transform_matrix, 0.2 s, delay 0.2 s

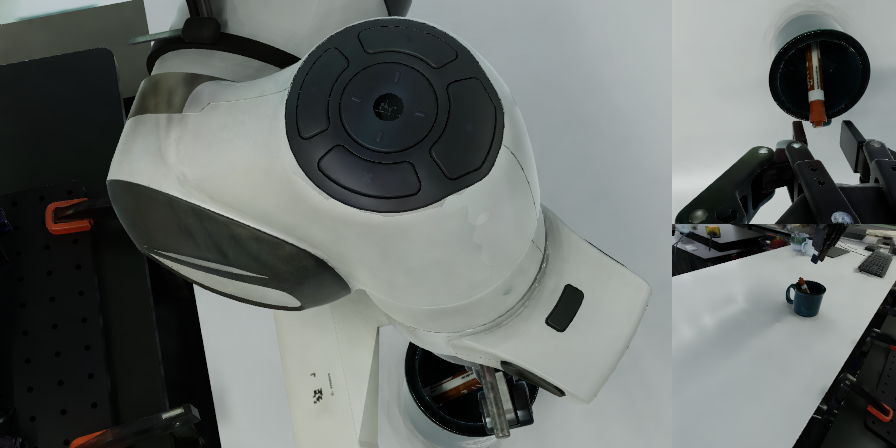R 442 -149 181, 27 -1 -96, 5 100 1, 31. Camera 296 -297 763, 10 41 -91, 97 -24 0
matrix: -0.962 0.050 0.270 0.442 0.050 0.999 -0.007 -0.149 -0.270 0.007 -0.963 0.181; gripper: 0.031

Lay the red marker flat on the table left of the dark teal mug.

matrix: -0.966 0.018 0.256 0.442 0.018 1.000 -0.004 -0.138 -0.256 0.000 -0.967 0.119
